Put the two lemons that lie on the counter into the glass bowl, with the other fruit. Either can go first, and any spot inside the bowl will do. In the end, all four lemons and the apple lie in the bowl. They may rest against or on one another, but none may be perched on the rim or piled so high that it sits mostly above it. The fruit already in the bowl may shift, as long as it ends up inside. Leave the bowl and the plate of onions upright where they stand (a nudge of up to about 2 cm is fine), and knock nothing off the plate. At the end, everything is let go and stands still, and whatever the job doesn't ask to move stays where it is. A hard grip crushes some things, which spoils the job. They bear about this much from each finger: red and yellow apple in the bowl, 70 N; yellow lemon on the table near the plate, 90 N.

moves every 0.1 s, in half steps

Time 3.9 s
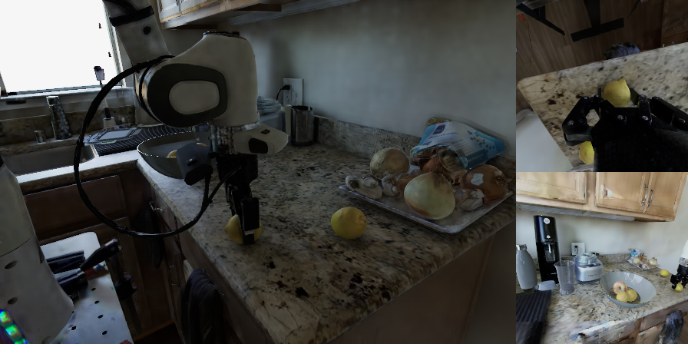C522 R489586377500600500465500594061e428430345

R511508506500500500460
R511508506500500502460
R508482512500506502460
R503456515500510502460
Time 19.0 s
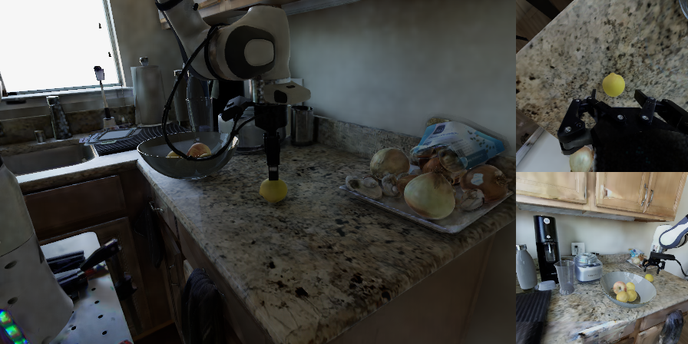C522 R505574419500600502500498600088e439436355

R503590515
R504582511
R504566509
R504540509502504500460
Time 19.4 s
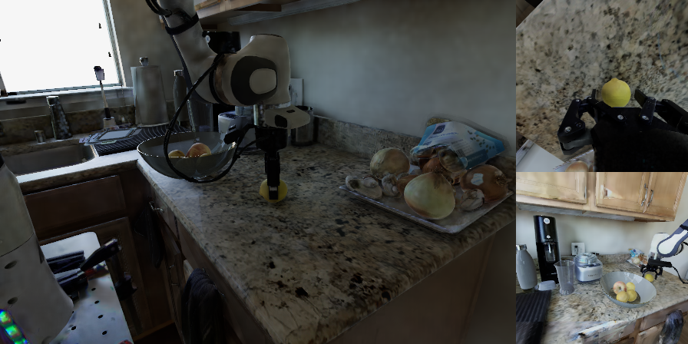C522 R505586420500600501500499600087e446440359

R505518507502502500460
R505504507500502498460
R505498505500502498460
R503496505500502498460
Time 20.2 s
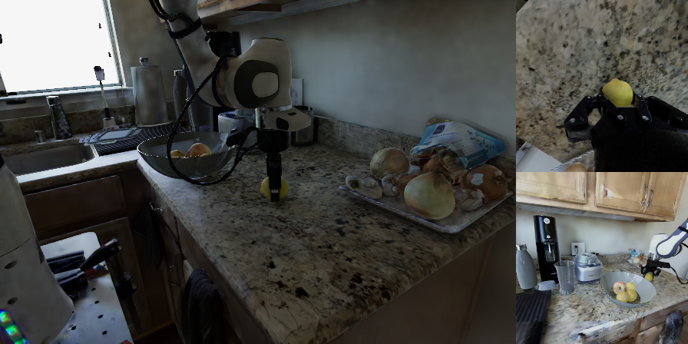C522 R506586422500600502500498600057e446441360

R452386551500488500490
R426368578500484502490
R406362596500482502490
R393372606497482503490
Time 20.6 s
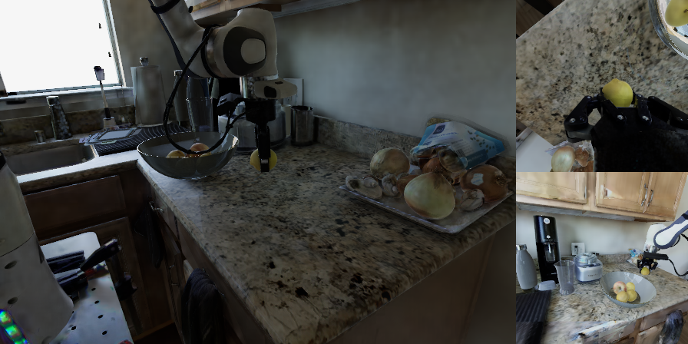C522 R500572432501600502493498600057e439436358

R390382611497484503490
R389406615497484503490
R391428618497484505490
R395464617497484505490
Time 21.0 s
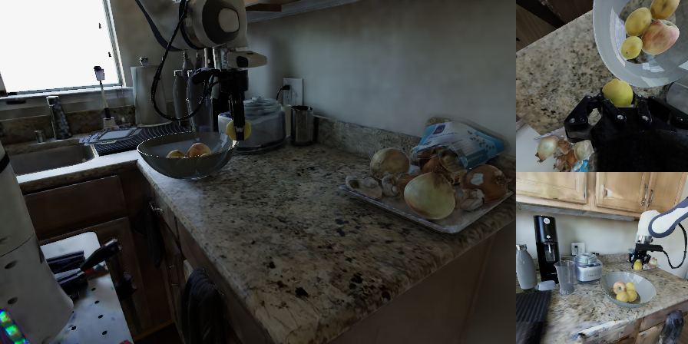C522 R484557451502600501484499599057e431434359

R402496616497484505490
R413528610497484505490
R422552604495486505490
R452544572495490505490
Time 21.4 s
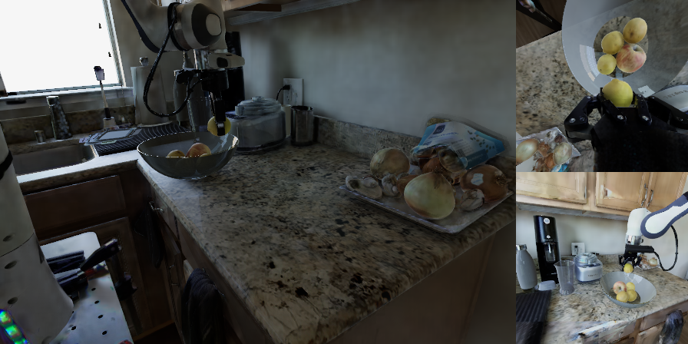C522 R468559469501600501475499597057e432438367

R476528544497496505490
R496508520
R505494507
R504488501
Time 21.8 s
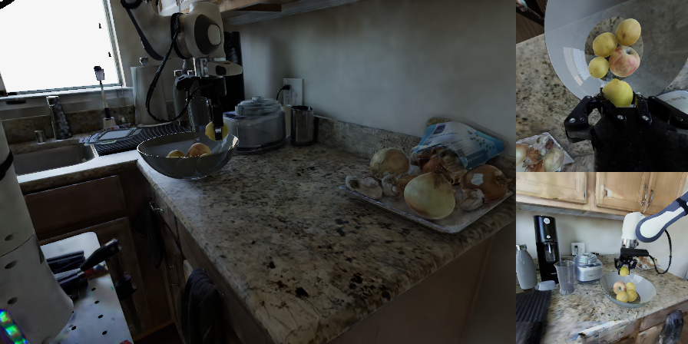C522 R466562473500600501474499597057e435441371

R503490497
R501492496
R499494496
R497498497
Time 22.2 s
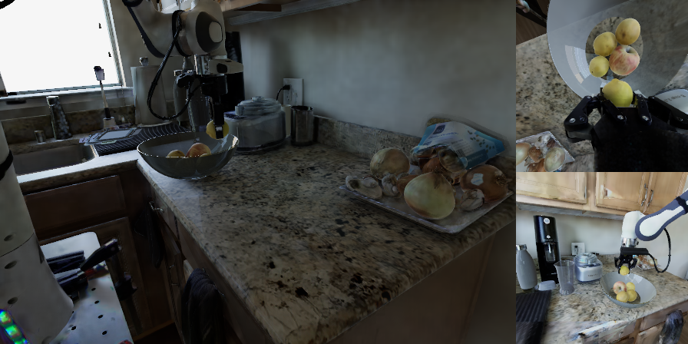C522 R467561473500600500474500597057e435441371

R497498497
hold
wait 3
R502524498
R504550499
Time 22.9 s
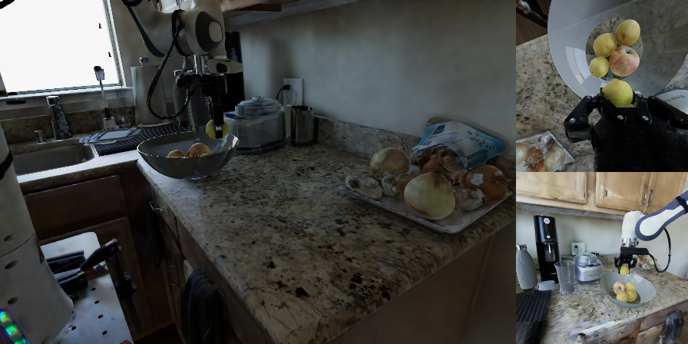C522 R466561473499600500474500597057e436441371

R504572499
R506588501
R505580503
R505566503
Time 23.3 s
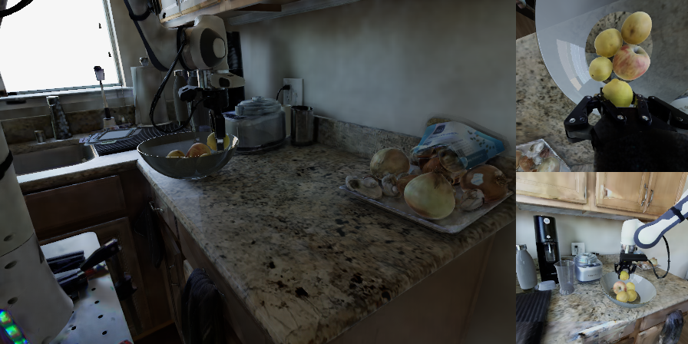C522 R466571472498600498472501596057e439444374

R505542505503502497532
R503524507503502495532
R503512507503504495532
R503506507503504495524
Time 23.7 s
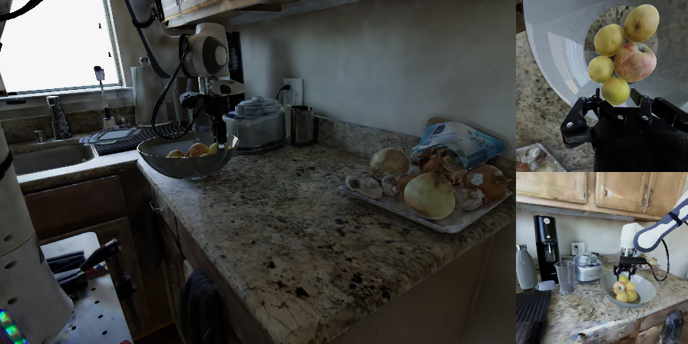C522 R466575472498600498472501596078e440446375

R503478507503504497515
R503450505503504497506
R501416504
R498394498
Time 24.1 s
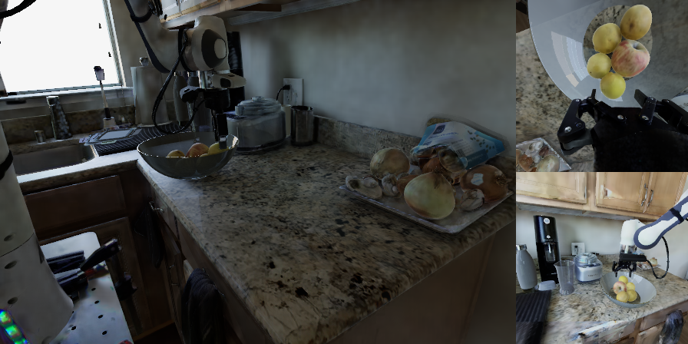C522 R468569473500600500473500596088e438444374

R493386494
R487388493
R487424493
R488458491
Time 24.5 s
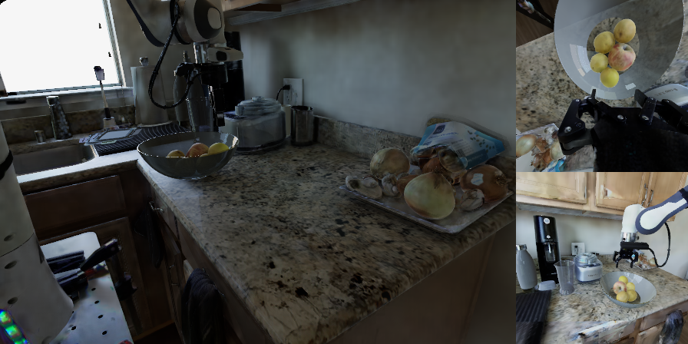C522 R468553474502600500475501597088e433439369

R490488492499496506500
R491504494499496506500
R491506494499496506500
R491506494501496506500
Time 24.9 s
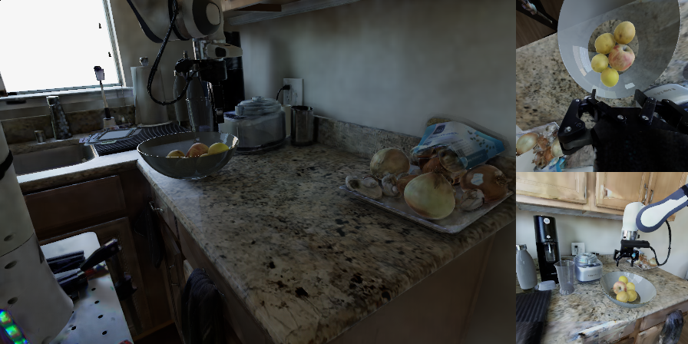C522 R467552473502600500474501597088e432439368

R493506496
R495506497
R497504497
hold
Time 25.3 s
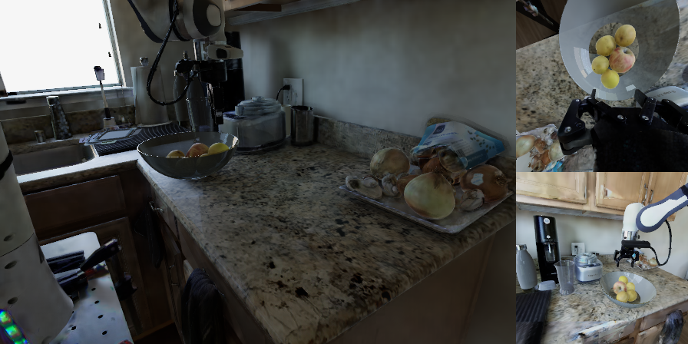C522 R467552472500600500473500596088e433439368

hold
hold
hold
hold
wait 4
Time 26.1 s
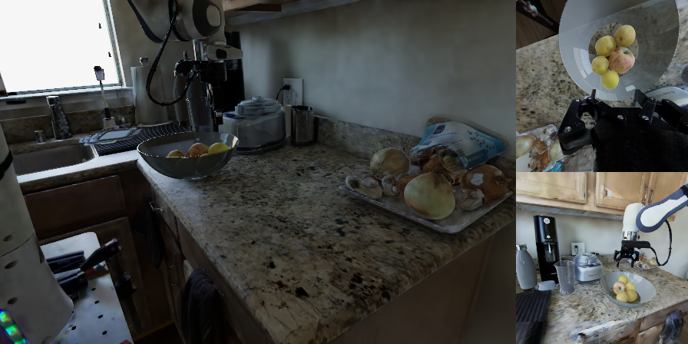C522 R467553473499600500473500596088e433439368

hold
hold
hold
hold
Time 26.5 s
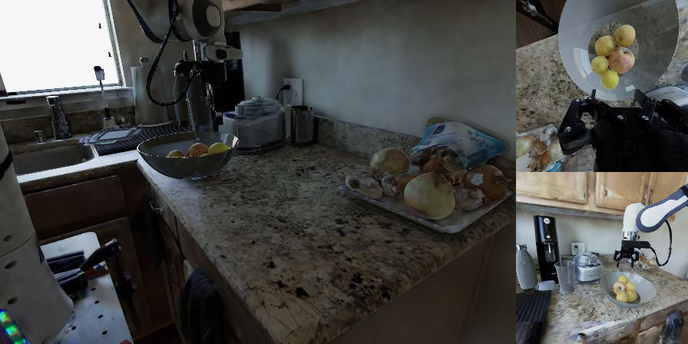C522 R467553473499600500473500596088e433439368

hold
hold
hold
hold
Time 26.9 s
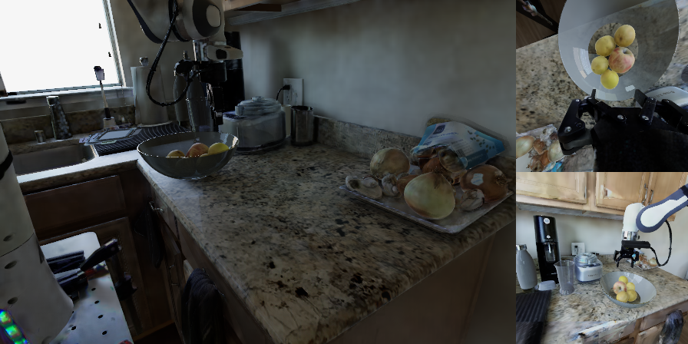C522 R467553473499600500473500596088e433439368

done
